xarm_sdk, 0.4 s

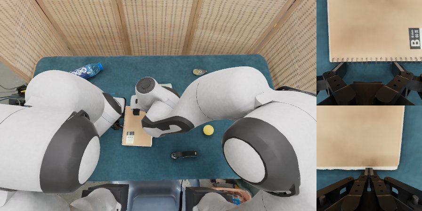R 425 31 26, 0 -8 -100, 100 1 0, 1. L 408 200 9, -1 -25 -97, -100 0 1, 85. Camera 142 8 875, 37 0 -93, 3 -100 1
right.set_servo_cartesian([424.9, 30.6, 26.4, 180.0, 4.5, 90.5])
right.set_gripper_position(11)
left.set_servo_cartesian([407.6, 200.0, 8.6, 179.6, -14.7, -89.8])
left.set_gripper_position(849)

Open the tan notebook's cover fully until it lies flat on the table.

right.set_servo_cartesian([422.8, 41.0, 33.3, 180.5, 3.8, 90.4])
right.set_gripper_position(3)
left.set_servo_cartesian([410.3, 203.0, 4.7, 180.0, -13.9, -90.0])
left.set_gripper_position(850)
